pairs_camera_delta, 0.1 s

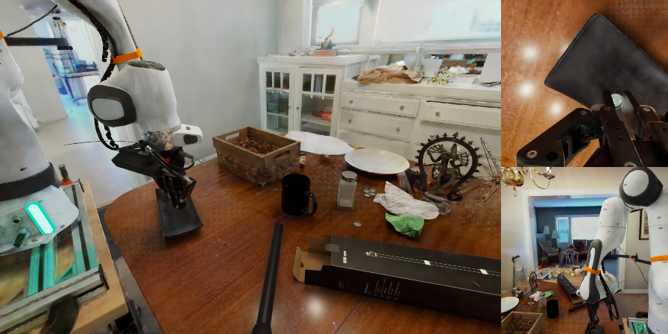R -191 97 653, 5 89 46, -87 -19 46, 16. Camera 454, -6 -89 -46

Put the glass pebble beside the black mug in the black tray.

position x=-5 y=+22 z=+7 rotation rx=-0.3 ry=-0.8 rz=-0.9 grip=-16
